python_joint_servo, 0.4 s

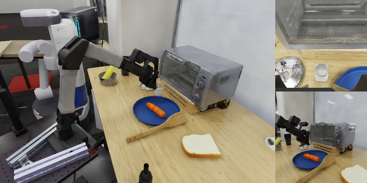R joints -10 105 73 -3 7 5, 491 -104 74, 78 -27 -57, -33 -95 0, 52. Camera -186 -650 562, 61 60 -52, 70 -71 0
arm.servo_j([-0.174, 1.828, 1.278, -0.058, 0.126, 0.095])
arm.gripper.move(0.052)

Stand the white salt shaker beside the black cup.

arm.servo_j([-0.181, 1.973, 1.385, -0.024, 0.143, 0.102])
arm.gripper.move(0.053)
